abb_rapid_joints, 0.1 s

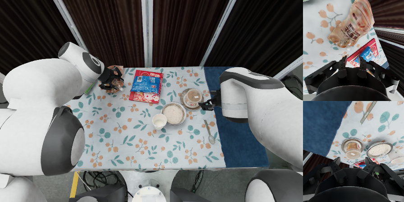R joints 1 11 -10 -138 75 150 16, 539 -284 125, 41 40 -82, -70 72 0, 85. L joints -16 30 17 -112 -53 132 -54, 617 172 91, 6 -47 -88, 72 -58 37, 40. Camera 188 -23 878, 39 1 -92, 5 -100 1
T_ROB_R: MoveAbsJ [1.3,10.7,-9.5,-137.8,75.1,150.4,16.3], vmax, fine, tool0;
T_ROB_R: g_MoveTo 84.9;
T_ROB_L: MoveAbsJ [-16.1,30.2,16.9,-112.0,-53.1,132.1,-53.8], vmax, fine, tool0;
T_ROB_L: g_MoveTo 40.2;

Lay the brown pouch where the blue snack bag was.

T_ROB_R: g_MoveTo 85.0;
T_ROB_L: MoveAbsJ [-19.2,32.9,19.6,-108.6,-46.9,130.0,-66.4], vmax, fine, tool0;
T_ROB_L: g_MoveTo 40.3;
